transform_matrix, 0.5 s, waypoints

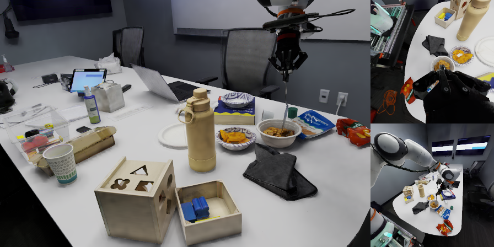R 477 -258 235, -26 52 -81, 96 19 -18, 4. Camera 99 554 491, 68 -60 -43, -69 -72 -9
matrix: -0.062 0.964 -0.257 0.477 0.829 0.193 0.525 -0.258 0.555 -0.181 -0.812 0.235; gripper: 0.004

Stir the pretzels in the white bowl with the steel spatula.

matrix: -0.070 0.959 -0.275 0.457 0.831 0.209 0.515 -0.206 0.551 -0.193 -0.812 0.231; gripper: 0.000
